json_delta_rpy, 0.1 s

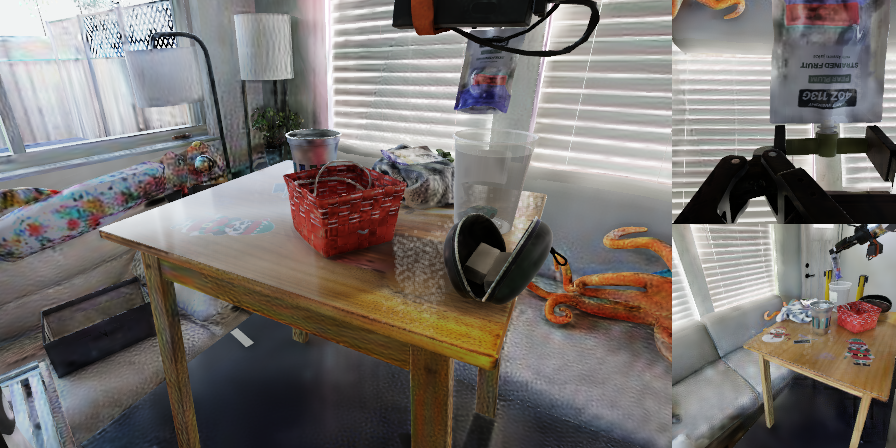R 684 -139 289, 87 18 -46, -20 98 1, 61. Camera 106 -439 248, 61 69 -39, 74 -67 -2

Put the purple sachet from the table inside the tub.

{"arm": {"position": {"x": 0.3, "y": -2.9, "z": 0.0}, "rotation": {"roll": 0.0, "pitch": -0.5, "yaw": 0.2}, "grip": 0.24}}
